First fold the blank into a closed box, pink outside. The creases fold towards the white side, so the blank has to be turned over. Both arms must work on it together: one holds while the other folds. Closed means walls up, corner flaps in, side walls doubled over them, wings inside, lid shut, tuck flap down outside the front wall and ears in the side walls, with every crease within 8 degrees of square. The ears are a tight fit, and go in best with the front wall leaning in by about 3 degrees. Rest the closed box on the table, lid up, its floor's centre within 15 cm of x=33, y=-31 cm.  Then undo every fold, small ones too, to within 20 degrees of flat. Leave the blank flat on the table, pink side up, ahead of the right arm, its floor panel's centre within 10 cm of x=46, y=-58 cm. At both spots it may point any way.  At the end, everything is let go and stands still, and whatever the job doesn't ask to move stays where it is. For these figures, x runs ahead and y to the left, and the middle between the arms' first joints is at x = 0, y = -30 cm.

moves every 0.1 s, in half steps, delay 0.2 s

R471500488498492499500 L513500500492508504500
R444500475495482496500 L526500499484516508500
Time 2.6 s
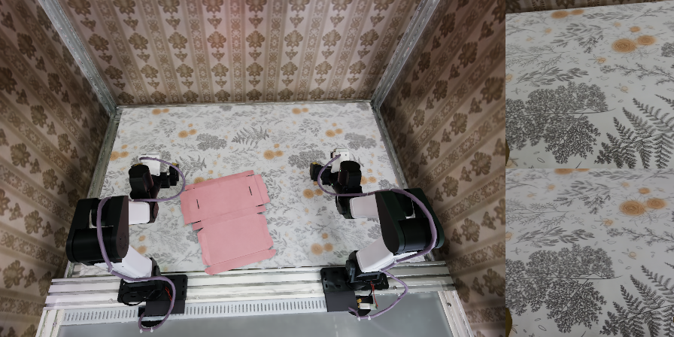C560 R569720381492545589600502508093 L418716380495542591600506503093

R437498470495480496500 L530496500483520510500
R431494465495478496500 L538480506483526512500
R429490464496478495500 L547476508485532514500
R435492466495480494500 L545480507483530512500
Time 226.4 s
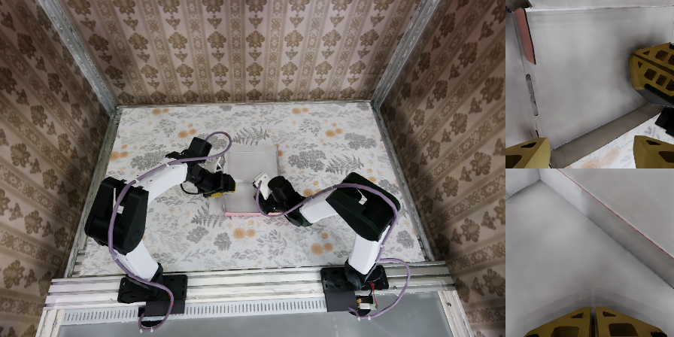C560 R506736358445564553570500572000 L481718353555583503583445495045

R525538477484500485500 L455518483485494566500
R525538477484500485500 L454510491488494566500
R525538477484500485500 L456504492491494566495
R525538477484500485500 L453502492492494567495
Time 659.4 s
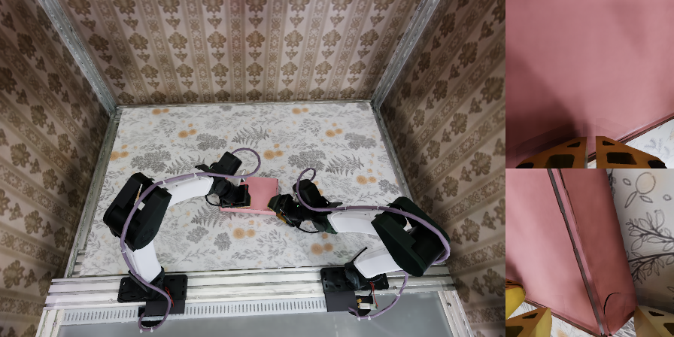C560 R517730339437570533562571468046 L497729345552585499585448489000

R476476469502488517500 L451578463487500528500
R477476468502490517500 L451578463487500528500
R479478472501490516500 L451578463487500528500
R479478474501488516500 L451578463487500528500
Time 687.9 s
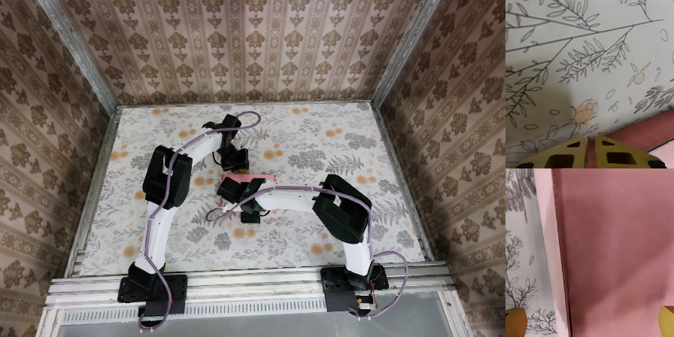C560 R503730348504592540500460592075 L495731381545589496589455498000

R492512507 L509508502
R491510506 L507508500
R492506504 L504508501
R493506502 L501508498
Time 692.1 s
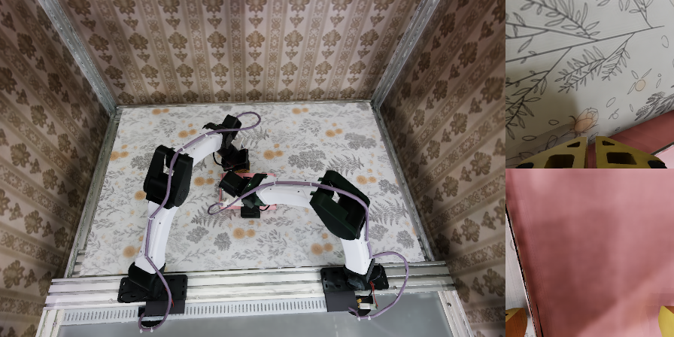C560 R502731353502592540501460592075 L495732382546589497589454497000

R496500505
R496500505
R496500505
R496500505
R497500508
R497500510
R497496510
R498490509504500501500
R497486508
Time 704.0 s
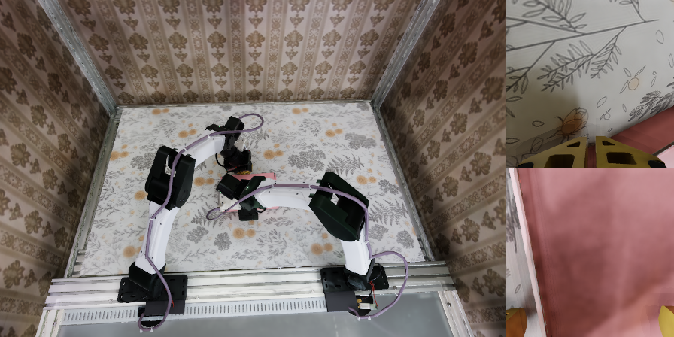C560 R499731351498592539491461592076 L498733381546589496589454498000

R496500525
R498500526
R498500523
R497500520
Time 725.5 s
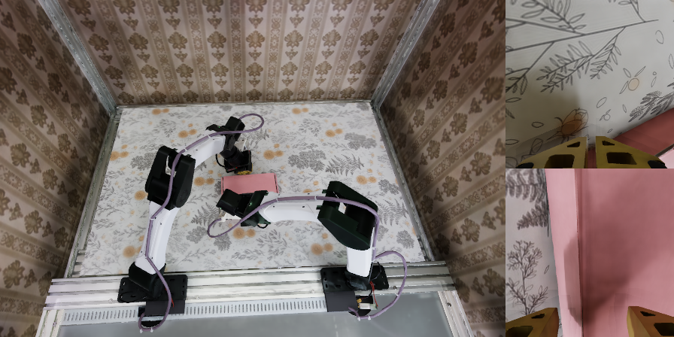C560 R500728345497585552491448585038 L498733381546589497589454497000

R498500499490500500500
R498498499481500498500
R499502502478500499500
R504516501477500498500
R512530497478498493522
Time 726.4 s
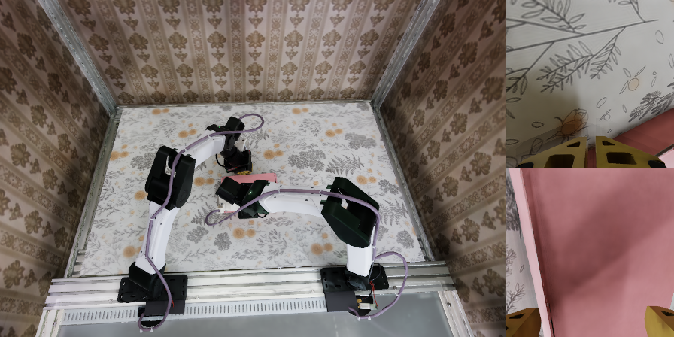C560 R498723349495588547494453588063 L498733381546589497589454497000

R509546484484498491500
R509544484486498492500
R508542486486498492500
R507540490488500493509
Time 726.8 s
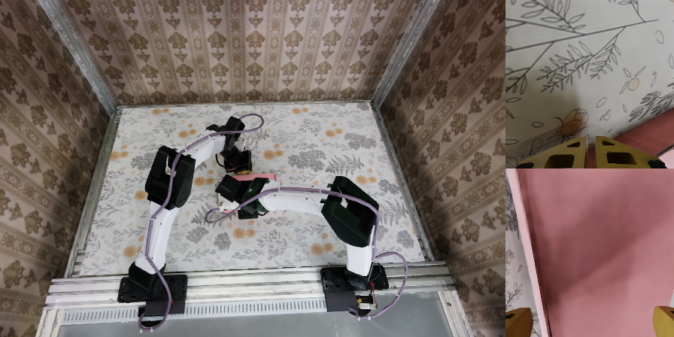C560 R498724349495589545493455589068 L498733381546589497589454497000

R506532495492500497509
R503524500496500499505
R502518501
R503518500
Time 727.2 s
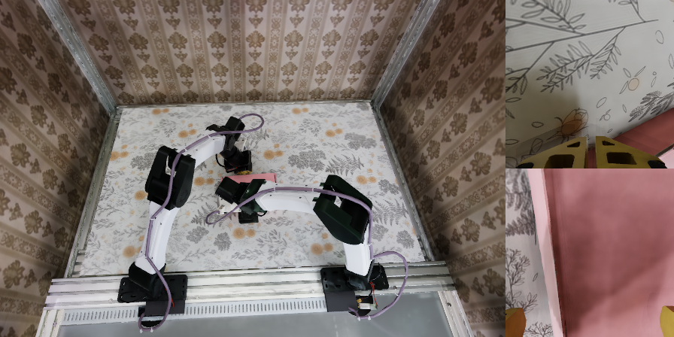C560 R499729348498591541492459591077 L498733381546589497589454497000

R503516500
R500512500
R500510500
R500510500
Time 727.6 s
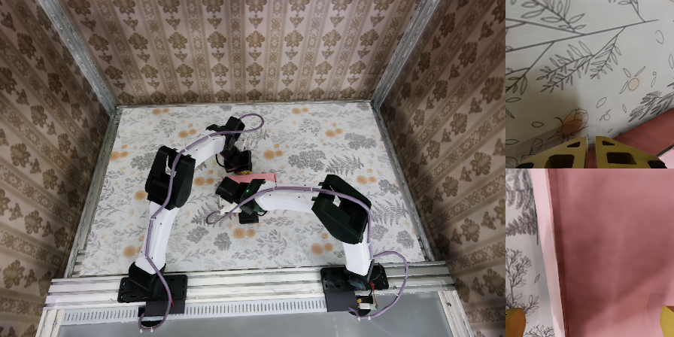C560 R499730348498592540491460591077 L498733381546589497589454497000

R500510500
R500510500
R503508500
R504506498
R503504500
hold
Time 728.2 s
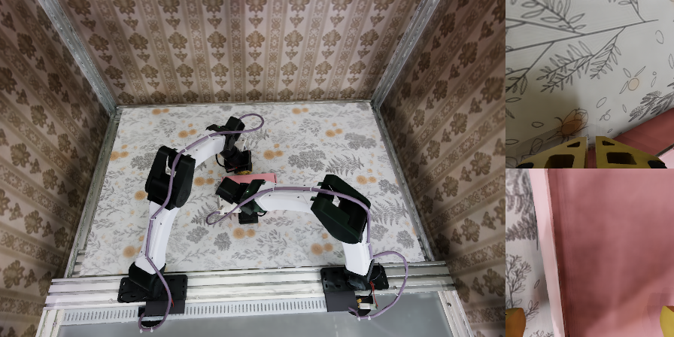C560 R499731348498592540491460591077 L498733381546589497589454497000

R501500506
R500500510
R500500517
R499500522
R498500526
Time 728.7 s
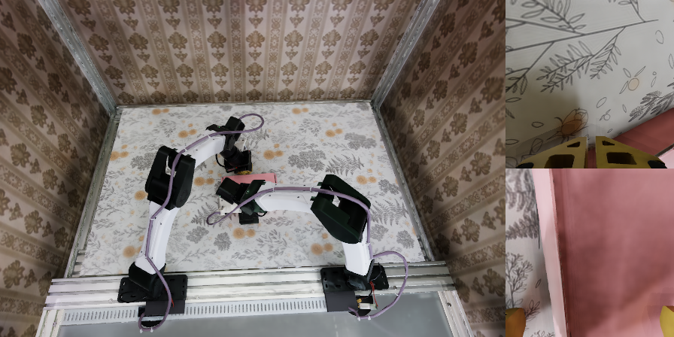C560 R499731348498592540491460591077 L498733381546589497589454497000

R496500525
R495500524
R495502524
R495502524
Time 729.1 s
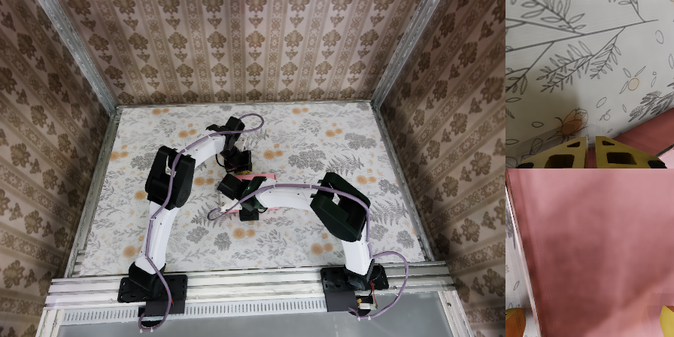C560 R499731351497592540492460591077 L498733381546589497589454497000

R495502524
R496502519
R497500518
R497500518
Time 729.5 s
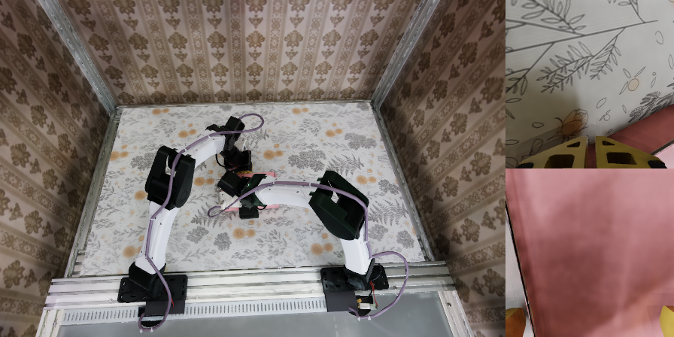C560 R499731353497592538491461592077 L498733381546589497589454497000

R498500516
R498500516
R498500516
R498500516
R498500516
R498500516
R498500516
R498496516506504499500
R498490516506502499500
R498486516507502500500
R498482516508504499500
R498478516513504500500
R498476516514504501500
R499472514517504500500
R498470513522502501500
R499466512524502501500
R501464516526504502500
R501466516523504502500
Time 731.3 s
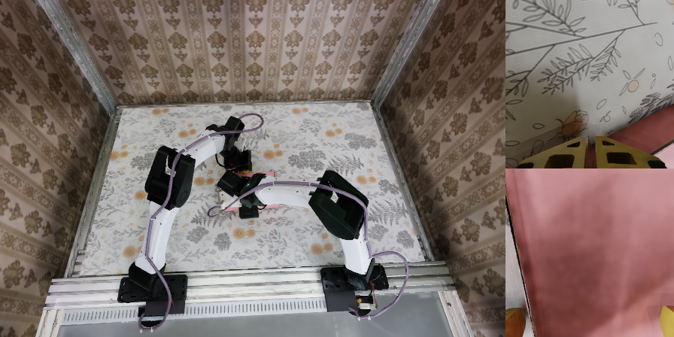C560 R499731353497592540490460591077 L498733381546589497589454497000

R501466516519506502500
R499468514516504502500
R499468514515504504500
R499468514515504504500
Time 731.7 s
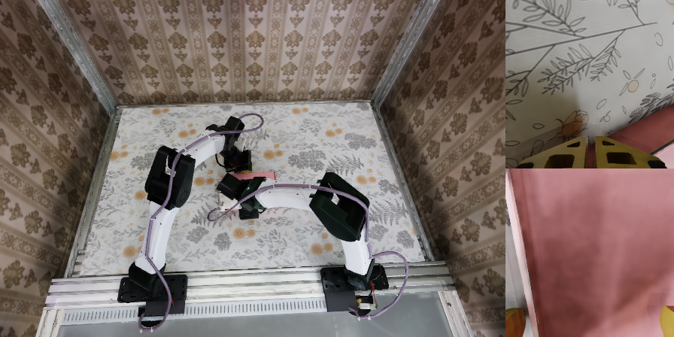C560 R499731353497590543489457589077 L498733381546589497589454497000

R498468513515504504500
R494470511511504506500
R492472511508504506500
R491476508507504508500
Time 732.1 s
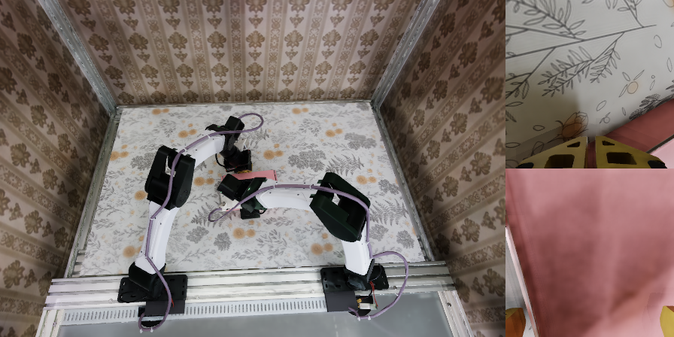C560 R500730354500588547489454588077 L498733382546589498589454497000

R491484508505502506500 L501500496
R492490507504502505500 L502500494
R494494505 L502500494
R494496505 L502500494
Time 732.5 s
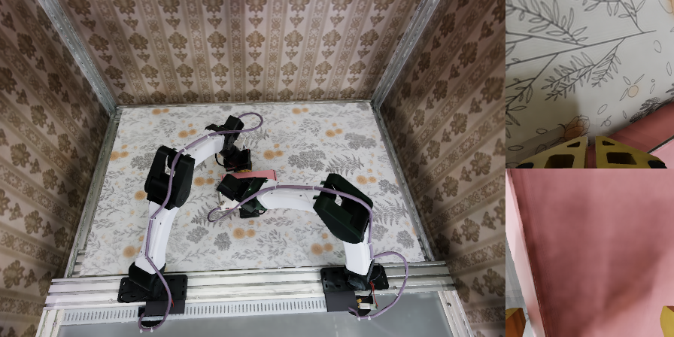C560 R499727354498587548490452587077 L497733382546589498589454497000

R494496505 L502500494
R494496505 L502500494
R494496505 L502500494
R494496505 L502500494
R494496505 L502500494
R494496505 L502500494
R495496504 L502500494
R496496505 L500500493
R496496505 L500502493
R496498505 L499502494
R496498505 L500502493
R496496505 L499500494
R496498505 L499502494
R496498502 L501502496
R496496502506500502500 L501502496
R497494500512500501500 L501500496
R498494499516500502500 L501502496
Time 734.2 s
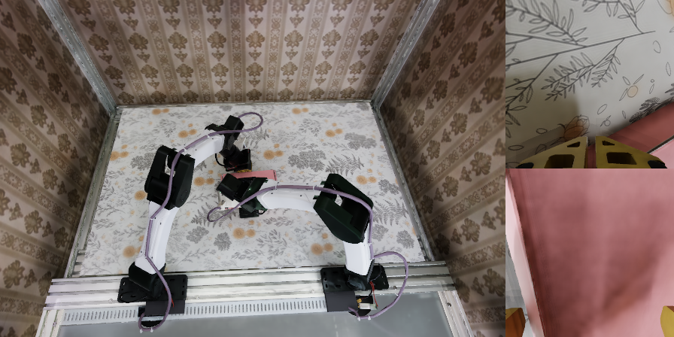C560 R499727354498587549491451587078 L497733382546589499589454497000

R501492498519500502500 L500502493
R506494499522502501500 L500502493
R507494500522502501500 L502502494
R510496500522502501500 L502502494
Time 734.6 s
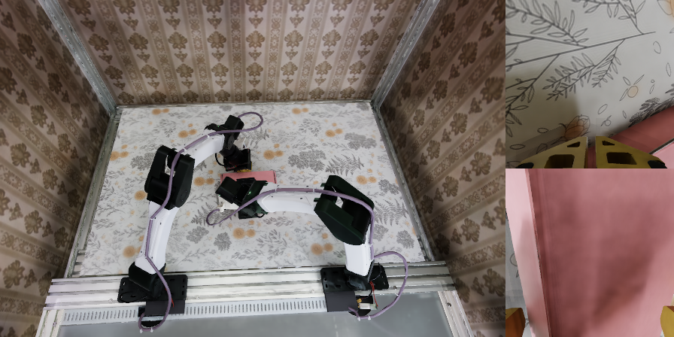C560 R498726353496584554490446583078 L497733382546589499589454497000

R510496500522504501500 L502502494
R510496500523504500500 L502502494
R510496500521504498500 L502502494
R517508488518502496500 L502502504
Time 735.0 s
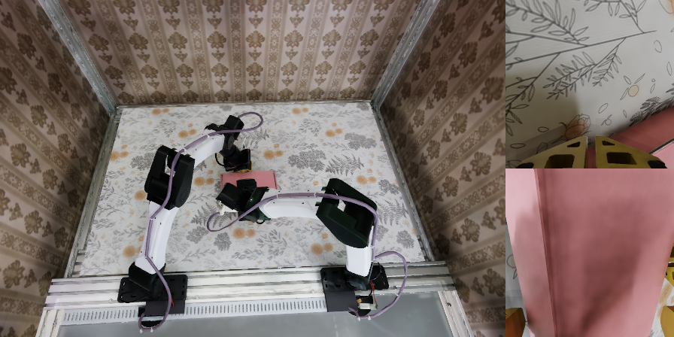C560 R497724354493577564493436577078 L497733381545589497589455497000

R527526471511498488500 L496500522507496498500
R531540459508496483500 L490500530508494499500
R530544457506496482500 L492502527508494499500
R530542460506496482500 L495502524508496499500
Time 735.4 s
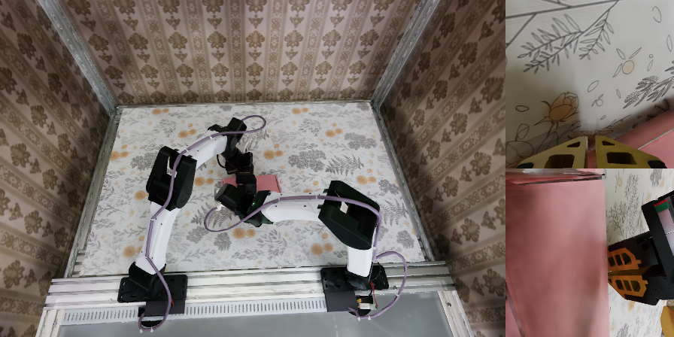C560 R495720357491565575500425566078 L499733378545589492589454497000

R529542462506496482500 L494502521507496500500
R529542462506496482500 L494500521507498500500
R529542462506494482500 L496500515507498500500
R529544465500494480494 L497502510
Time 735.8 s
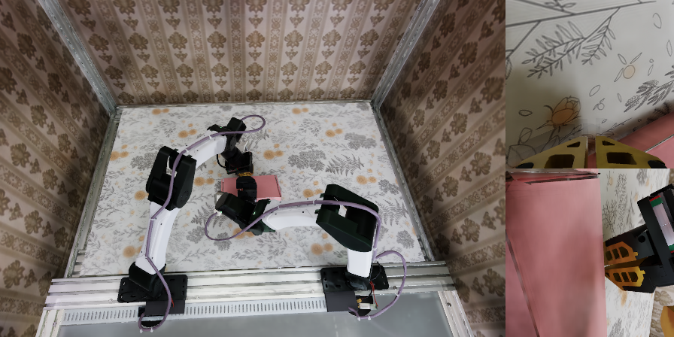C560 R496720355492558581502418558078 L498733379546589494589454497000

R529546469496494479494 L500502507
R526546472492492477500
R527550471488492476500
R530554467488492473500
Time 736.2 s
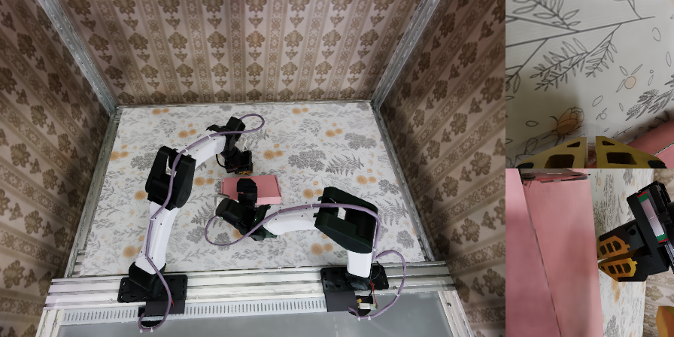C560 R495719355491553585505415553072 L498733380546589496589454497000

R531556466486490472500
R530552470487492475500
R524540478487494478500
R517530488490496483500
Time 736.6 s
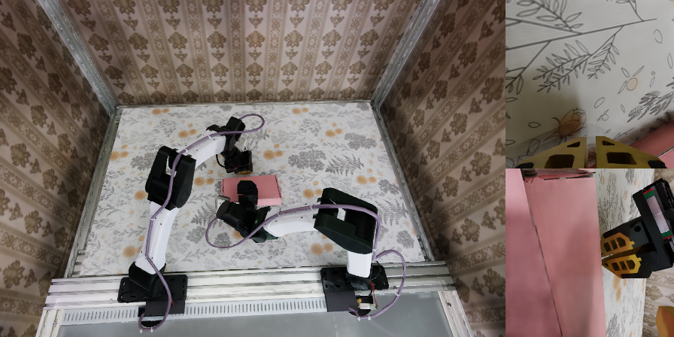C560 R497720353491553584502415553072 L498733380546589497589454497000

R510524490492496487500
R506518492494496491500
R504514495495498494500
R502512497
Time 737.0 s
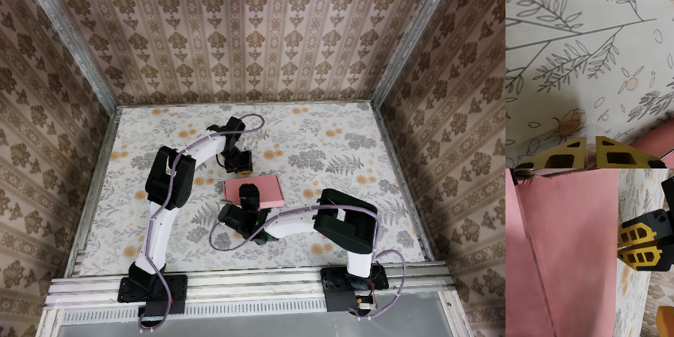C560 R499723351494556582496417556072 L498733380545589497589454497000

R501508498
R500506500
hold
hold
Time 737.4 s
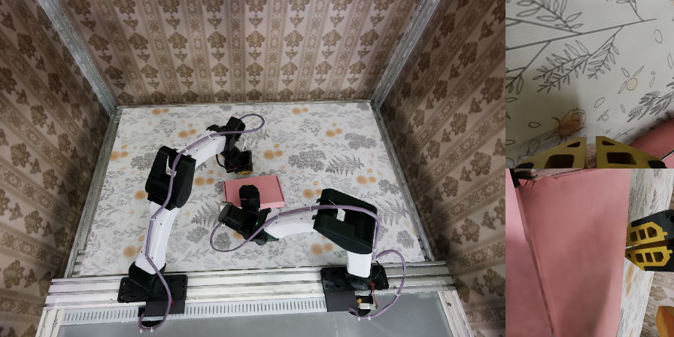C560 R499724351494558581493419558072 L498733380545589497589454497000

R498498503
R498496503
R496496502
R496496502
R498496503
R498496503
R496496502
R496496502
R496496502
R496496502
R496496502
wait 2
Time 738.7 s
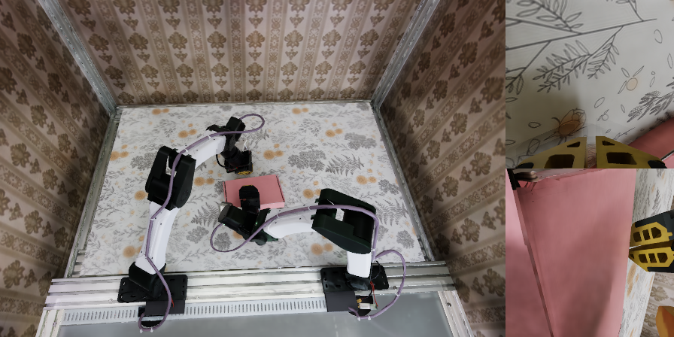C560 R499725351495558581493419558072 L498733380545589497589454497000

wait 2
R501502498 L500478503
R501504498 L500456507
R502506497 L494450501495488506500
R501506496 L485456486490476513500
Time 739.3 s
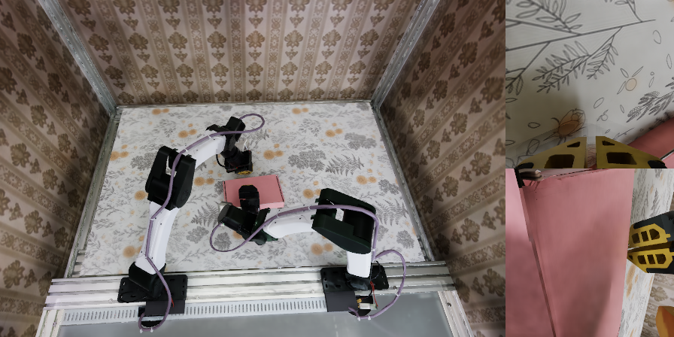C560 R499725351494558581494419558072 L498732381546589497589454496000

R501508496502500501495 L476470469484466521500
R502508494502500501495 L469474464483460525500
R502508494502500501495 L470480460482458527500
R502508494 L471486455481458528500
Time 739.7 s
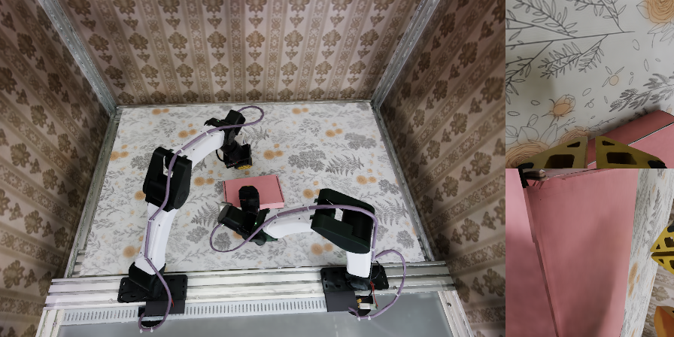C560 R499725350495558581493419558068 L496724382542591501590458509000

R502510494 L468500443480458530500
R505510494 L464512435480458530500
R504510495502500501495 L463516427481460531500
R505508496502500501495 L466514432484462528500
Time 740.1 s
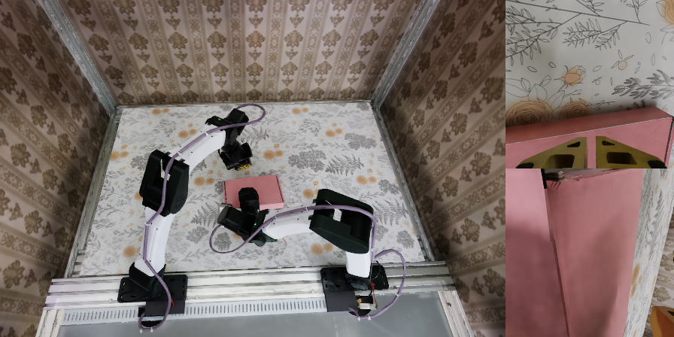C560 R499726350495559581493419558065 L495721376532595502591469529000

R505508496 L472512451489470522500
R506508495 L473510457492474521500
R506510495 L473512459492476521500
R506510495 L473512457490478520500
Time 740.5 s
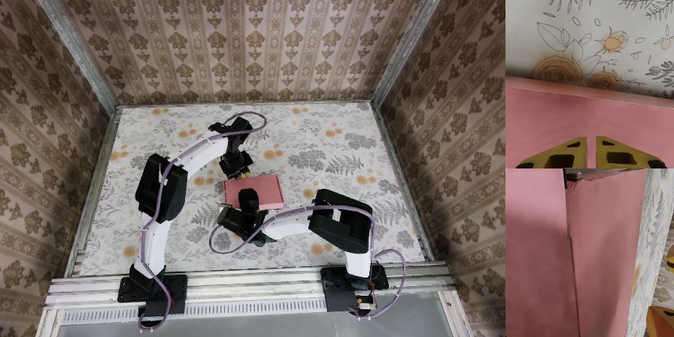C560 R499726350494559581494419558061 L492721369524597501587478543000

R506510495 L476512459491482518500
R508508496 L475510466492486517500
R508510496 L478510473494490515500
R506510495 L481510478493494512500
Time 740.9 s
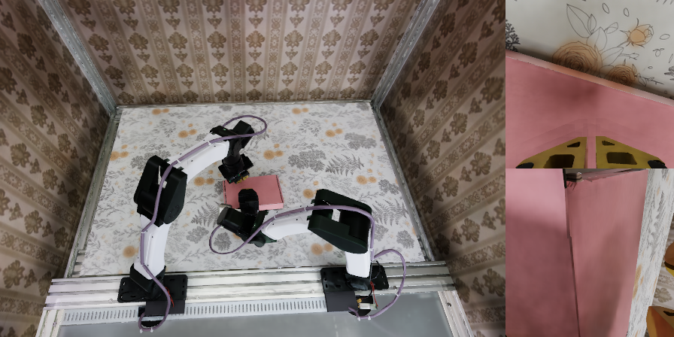C560 R498727350494558581494419558061 L491722366519598501585483551000

R505508496503500500494 L481514478494498511500
R505508496501500498495 L483518480494498511500
R507510498 L483524480496500509500
R507508498 L486526482496500509500
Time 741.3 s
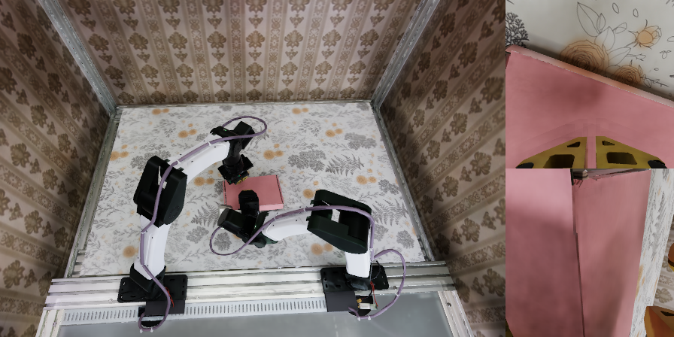C560 R498728349494558581494419558056 L490722365517599501583485553000

R507508498 L486522485497500508500
R508508499 L492514491498500506500
R508508499 L492514491498500506500
R510508497 L492512491500500507500
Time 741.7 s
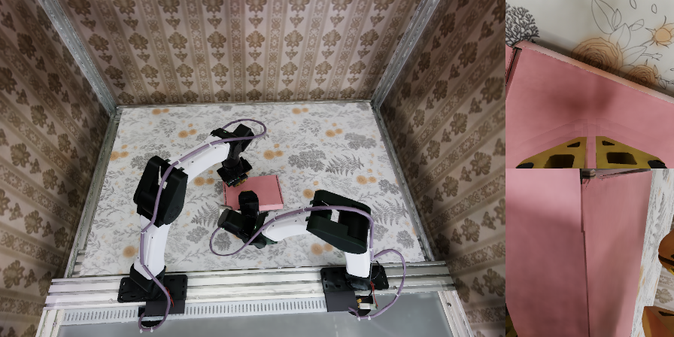C560 R498728349493558581495418558056 L490724364516599499584487553000

R510508497 L492514491498500506500
R508508499 L492512491498500506500
R508508499 L493512492
R507508498 L496508495
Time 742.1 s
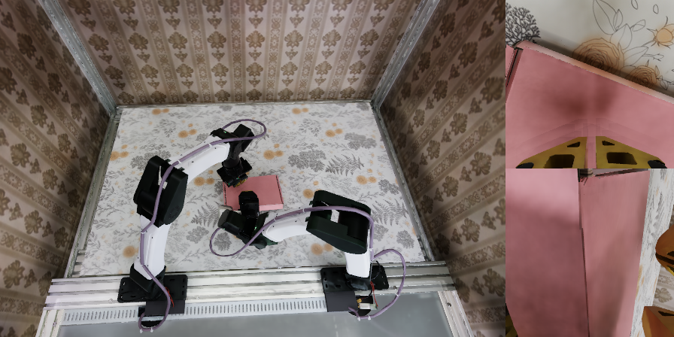C560 R498728349493557582496418557056 L489724363515599499584488553000

R507508498 L498506496
R507508498 L497504498
R507508498 L498504499
R507508498
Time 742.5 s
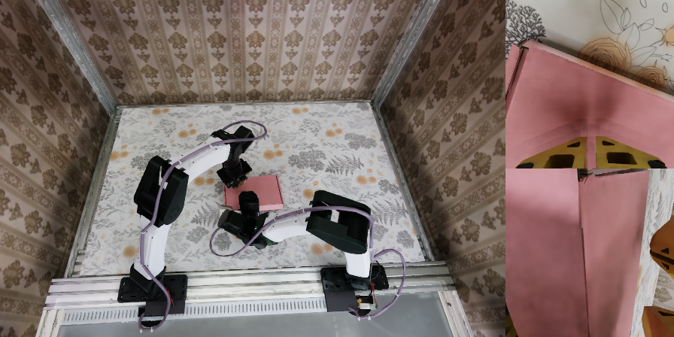C560 R498728349493557582496418557056 L489725363514599499584489553000

R507508498
R507508498
R507508498
R507508498
R507508498
R507508498
R507508498 L500506500
R507508498 L500508500
R507508498 L500512500
R507508498 L500516500
R507508498 L500520500
R507508498 L500522500
R507508498 L500524500
